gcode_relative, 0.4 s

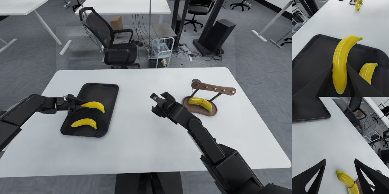R 459 -44 167, 68 36 -64, 69 -60 40, 74. L 470 393 96, 28 -73 -62, -95 -30 -9, 30. Base. Camera 217 23 626, 51 0 -86, -1 -100 0

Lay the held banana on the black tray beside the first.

T1 G91 G1 X0.0 Y0.0 Z0.0 A0.0 B0.0 C0.0 S75.3
T2 G91 G1 X-4.9 Y46.8 Z-15.7 A1.0 B3.5 C3.4 S0.0
